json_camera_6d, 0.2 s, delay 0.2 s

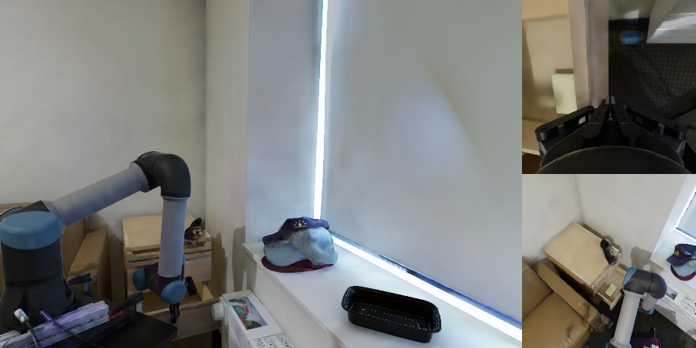R -359 593 1261, -10 96 28, 43 29 -85, 1. Camera 506, 2 -99 -13
{"arm": {"position": [-0.359, 0.593, 1.261], "rotation": [0.896, -0.037, 0.442, 0.432, 0.293, -0.853], "gripper": 0.001}}

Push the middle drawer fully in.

{"arm": {"position": [-0.370, 0.591, 1.300], "rotation": [0.896, -0.039, 0.441, 0.413, 0.432, -0.801], "gripper": 0.000}}
